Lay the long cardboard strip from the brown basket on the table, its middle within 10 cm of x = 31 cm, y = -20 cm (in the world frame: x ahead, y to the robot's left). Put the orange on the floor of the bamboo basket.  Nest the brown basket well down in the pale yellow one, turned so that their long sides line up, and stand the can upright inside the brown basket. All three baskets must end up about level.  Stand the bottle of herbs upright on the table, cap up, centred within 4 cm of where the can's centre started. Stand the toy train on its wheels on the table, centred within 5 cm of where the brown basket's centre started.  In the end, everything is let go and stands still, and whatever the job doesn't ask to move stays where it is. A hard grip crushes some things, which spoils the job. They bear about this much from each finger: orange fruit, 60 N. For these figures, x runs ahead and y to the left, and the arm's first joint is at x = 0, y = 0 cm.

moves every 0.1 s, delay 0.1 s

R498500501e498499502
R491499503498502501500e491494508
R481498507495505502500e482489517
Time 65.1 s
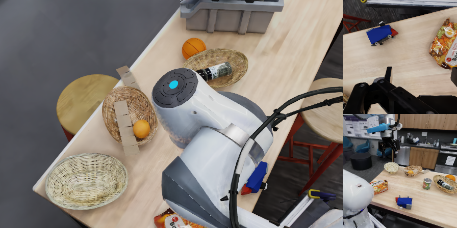C560 R525683318526596502433520428088e598616241

R468497513492508503500e469482529
R455497522489512504500e455477543
R445499531486516504500e443474556
R437504540484519504500e433476569
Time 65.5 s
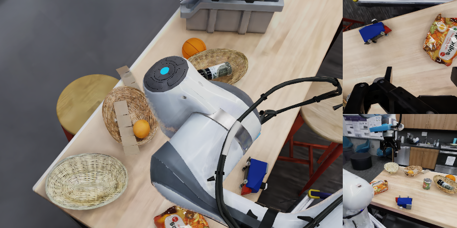C560 R518683320523597495429513431088e592612247

R431510548482521504500e426481580
R428517554481523503500e423490588
R427524560481524503500e423500593
R429531563481524502500e425511595
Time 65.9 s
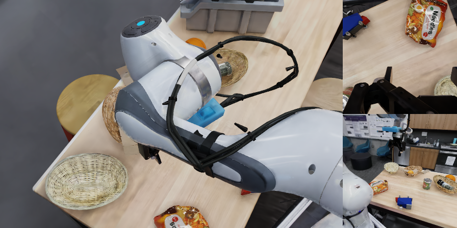C560 R501687332515596476417499444088e575608265

R433536565481524501500e430522594
R439540563482523501500e437530589
R446542560484522500500e445537582
R454540554486520500500e455539573
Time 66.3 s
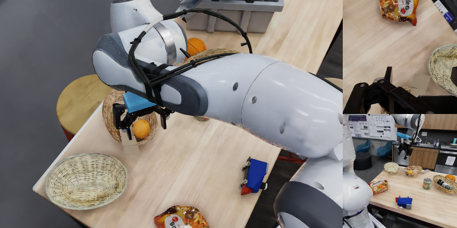C560 R484699349505590457407489465088e558612289

R462535546488517500500e464538561
R469527536490514500500e473534548
R477515525493510499500e482525533
R485504515496507499500e489516520
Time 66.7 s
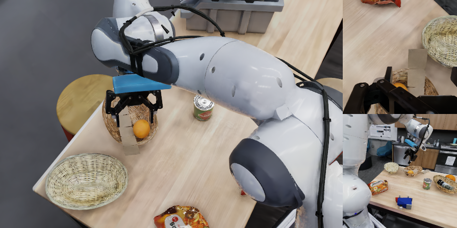C560 R475713361497585447403485481088e548621306

R490495508497504499500
R494490503498503499500
R496489501498503499500
R496491500498502499500
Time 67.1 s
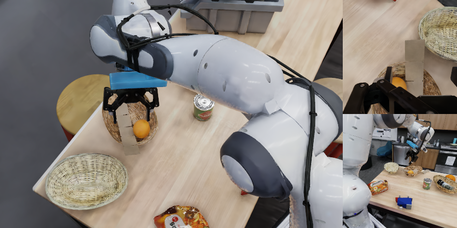C560 R473714364496584446402485484088e545624310

R497493499498502499500
R497495500
R498497501
hold
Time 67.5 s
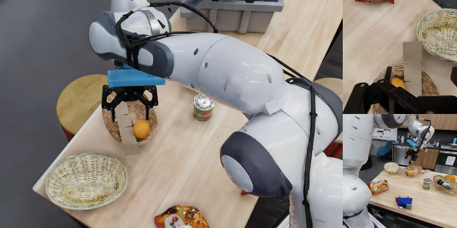C560 R472712364496584445402486485088e545624310

hold
hold
hold
hold
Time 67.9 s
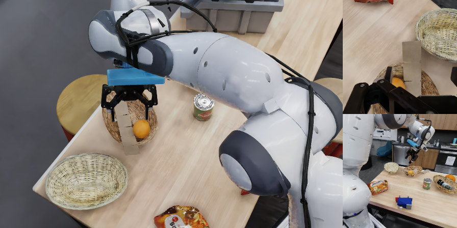C560 R472713364496583445402486486088e545624310

hold
hold
R500512491500499501482
R501524484500498500482
R501536477500497500486
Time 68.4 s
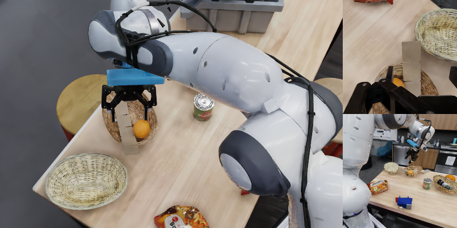C560 R472713364496583444402486486080e545624310

R501544474501497501500
R501547473502497501500
R502546472502497502500
R503538475502497502500
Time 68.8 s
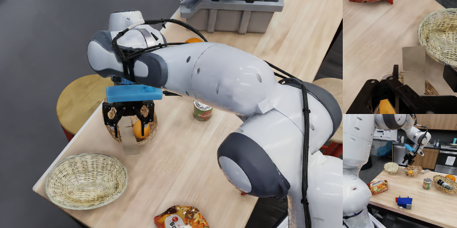C560 R471724357498582443402487485071e544625310

R504531479503497503500
R504521486503498503500
R504514490503498503500
R504508494503498503500
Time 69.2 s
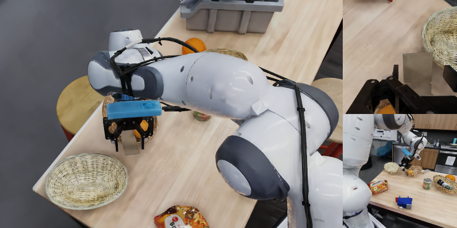C560 R471732351498582442402487485071e543625309

R504505496503498503500
R504503497503498503460
R504503497503497503460
R505502496503498502460
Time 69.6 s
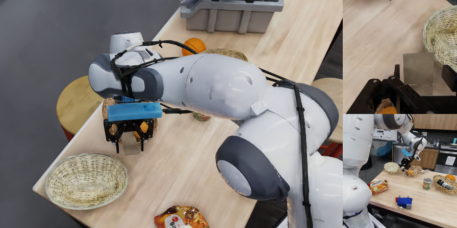C560 R470734351497582443402486485062e543624309

R504500496502499501460
R504499497501499500460
R503498499501500500460
R501500500500500500460
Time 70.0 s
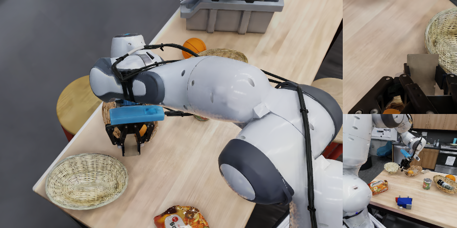C560 R471734350497583445403485483041e544623307

R500501501500500500460
hold
R499501501
R499501501
R499501501
R498482504494498495490
R498462507488496490490
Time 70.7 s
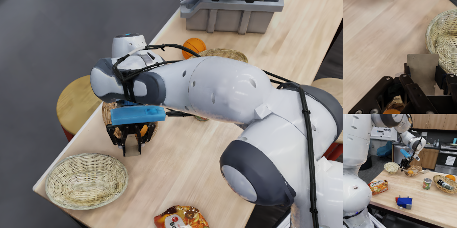C560 R472733350497583445403485482041e544623307

R496451512482494486490
R494451519480494484490
R494458523480493482490
R496464525479493482490
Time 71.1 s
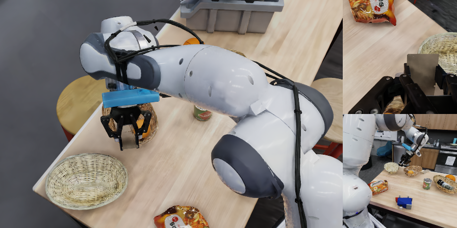C560 R472718349507573432403490479041e541628312

R496460525483494484490
R496452525488496488490
R495439522493498492490
R496428517497500495490
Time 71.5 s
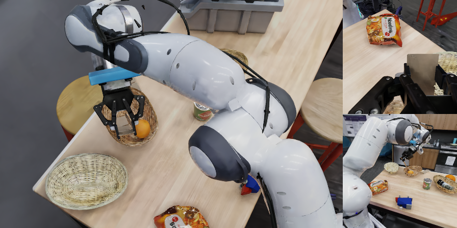C560 R471705351521558421404497472041e533642323

R498445514499501496490
R500468512501502497490
R501490511500502497490
R501501508499502497490
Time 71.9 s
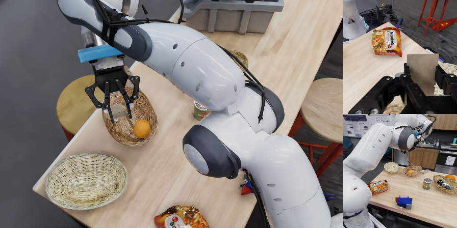C560 R470689354523557421404498471041e531649326

R502503507498502497490
R502502506499503497490
R502500506499503498490
R501497505
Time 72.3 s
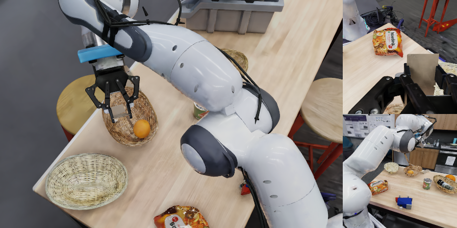C560 R470691354523555420404500472041e530653328

R500494504
R499494502
R498496500
R498499498
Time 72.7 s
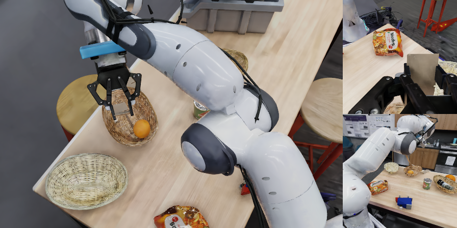C560 R471690356522555420404500474041e531655330

R499501498
R500502498
R500502498
R500502498
R500502499
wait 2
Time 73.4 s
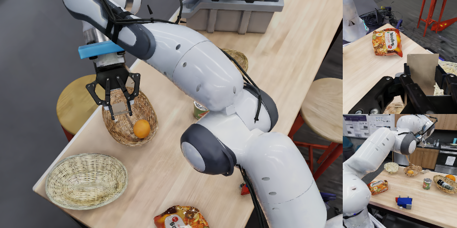C560 R470689355522555420404500473041e530655329

hold
hold
hold
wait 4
R514485500501505500490
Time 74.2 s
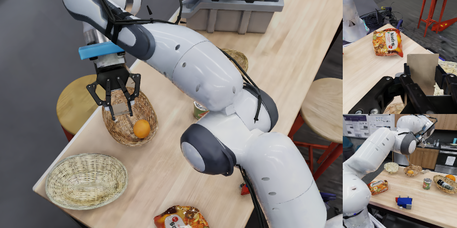C560 R471690355522555420404500473041e531654329

R528471501501510500490
R540464501500515500490
R549461499500517501490
R541471496499514501490
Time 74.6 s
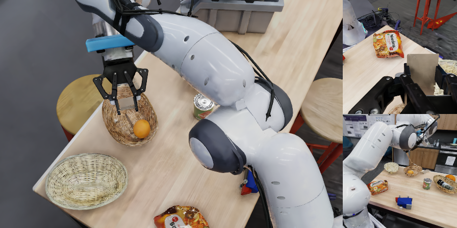C560 R476684358516557419402501482041e536646327

R541481492499515501490
R540490490498516501490
R543496489498517501490
R546498490498518501490
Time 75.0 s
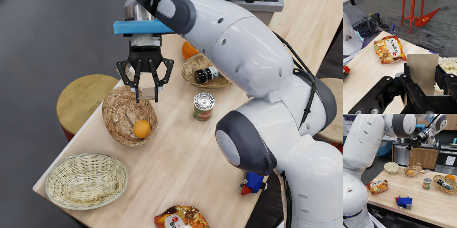C560 R488677359502557418400502499041e547631320

R548499490499519502490
R547500490500519502490
R546500489500519502490
R545500489500518502490
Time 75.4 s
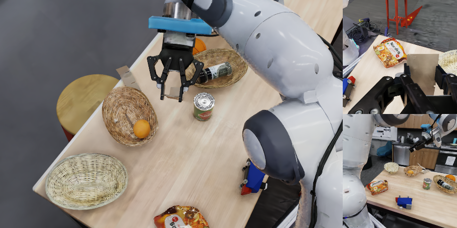C560 R503677360486556418402502519041e557621312

R544500490500518502490
R543501491501518502490
R542502492501518502490
R541503493501518501490
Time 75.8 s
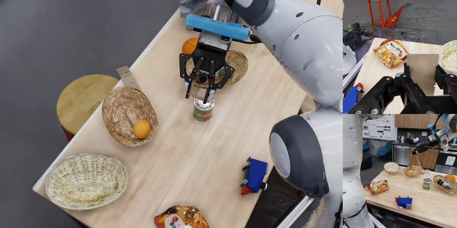C560 R517677360469556423408502538041e565615303

R539508494501519501490
R537513495501519501490
R533521495501516501490
R530527495500513501490
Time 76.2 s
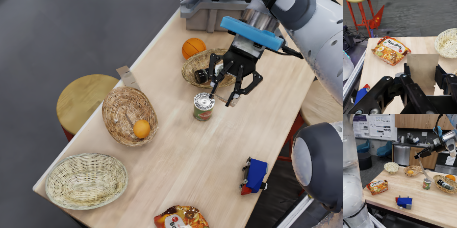C560 R531679360454556431417501556041e571611295

R524533495501510500490
R520538496501508500490
R517541497501507500490
R516542497501506500490
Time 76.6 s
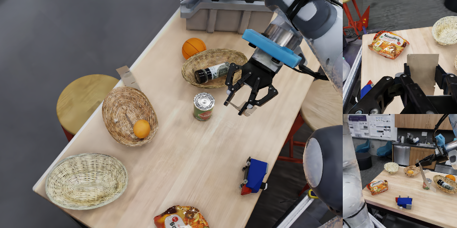C560 R540689359445555438425501567041e574610292

R511543496502504499490
R507544495503502498490
R499545492505500495490
R493545489507498493490
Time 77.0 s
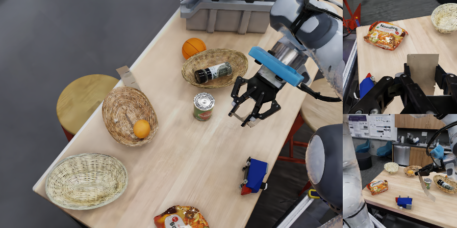C560 R543702359441557443431501572041e575610292

R487542482511497489490
R482538476514496486490
R481534472517495483490
R482532471519496481490
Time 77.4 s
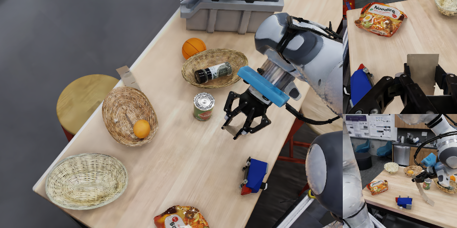C560 R540716356445566449432500573041e574609288

R485532472520497479490
R488533474520498478490
R491535477520498478490
R493534481519498479490
